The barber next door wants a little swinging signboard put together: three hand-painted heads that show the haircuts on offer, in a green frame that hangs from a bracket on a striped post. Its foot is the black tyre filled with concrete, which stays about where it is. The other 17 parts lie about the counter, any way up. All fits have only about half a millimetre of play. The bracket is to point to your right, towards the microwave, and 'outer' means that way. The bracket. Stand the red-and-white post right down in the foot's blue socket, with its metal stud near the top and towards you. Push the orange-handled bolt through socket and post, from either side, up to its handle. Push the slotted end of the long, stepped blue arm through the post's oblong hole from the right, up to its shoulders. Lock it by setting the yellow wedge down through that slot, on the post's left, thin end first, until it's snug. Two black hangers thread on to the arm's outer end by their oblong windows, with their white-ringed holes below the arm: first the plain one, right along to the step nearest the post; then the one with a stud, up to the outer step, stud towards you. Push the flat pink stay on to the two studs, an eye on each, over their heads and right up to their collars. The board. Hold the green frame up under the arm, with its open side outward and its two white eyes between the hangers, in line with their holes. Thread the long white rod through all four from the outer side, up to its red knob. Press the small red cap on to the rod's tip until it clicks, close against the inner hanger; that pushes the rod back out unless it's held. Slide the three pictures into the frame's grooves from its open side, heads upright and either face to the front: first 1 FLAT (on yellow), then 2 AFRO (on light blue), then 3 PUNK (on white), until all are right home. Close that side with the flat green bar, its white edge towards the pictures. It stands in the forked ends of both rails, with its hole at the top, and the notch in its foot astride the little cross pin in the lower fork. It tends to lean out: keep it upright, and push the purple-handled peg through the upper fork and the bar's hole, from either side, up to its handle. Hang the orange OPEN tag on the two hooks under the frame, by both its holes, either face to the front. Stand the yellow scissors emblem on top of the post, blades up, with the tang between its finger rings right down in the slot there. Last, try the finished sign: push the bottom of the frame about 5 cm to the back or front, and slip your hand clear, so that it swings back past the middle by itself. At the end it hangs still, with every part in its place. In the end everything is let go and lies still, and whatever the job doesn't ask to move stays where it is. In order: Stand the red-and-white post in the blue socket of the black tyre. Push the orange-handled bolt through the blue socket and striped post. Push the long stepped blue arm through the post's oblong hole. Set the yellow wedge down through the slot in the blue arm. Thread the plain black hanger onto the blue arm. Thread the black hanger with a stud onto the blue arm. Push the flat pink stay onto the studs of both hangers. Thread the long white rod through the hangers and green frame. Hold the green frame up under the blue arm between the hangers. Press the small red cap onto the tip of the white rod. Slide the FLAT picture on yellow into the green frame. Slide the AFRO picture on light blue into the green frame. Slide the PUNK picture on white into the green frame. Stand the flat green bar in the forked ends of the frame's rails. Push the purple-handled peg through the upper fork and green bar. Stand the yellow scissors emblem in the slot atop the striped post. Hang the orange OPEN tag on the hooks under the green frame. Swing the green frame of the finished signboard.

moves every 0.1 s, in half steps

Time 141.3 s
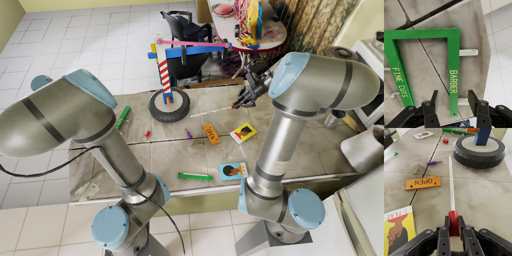C556 R547722432431571483476500597018 L365719417507596525404500528055

L488514496
hold
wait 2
L501522504
L502542511
L504558514
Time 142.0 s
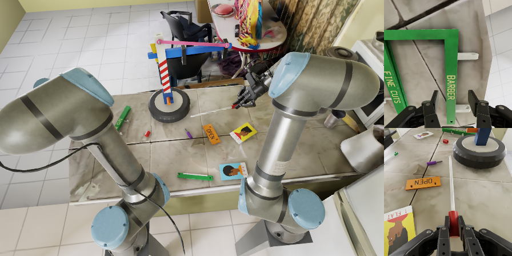C556 R548722432431571483476500597018 L364724418507597525404500527055

L507560515
L508556512
L508550512
L504528507500500500460
L504512502500500500460
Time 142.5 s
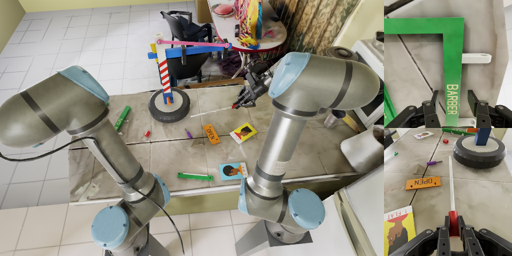C556 R548722432431571483476500597018 L365734420507597525404500526045

L502502499500500500460
L502502499500500500464
L502500499500500500476
L502500499500500500475
L502500499500500500475
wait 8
R517486504 L500478500
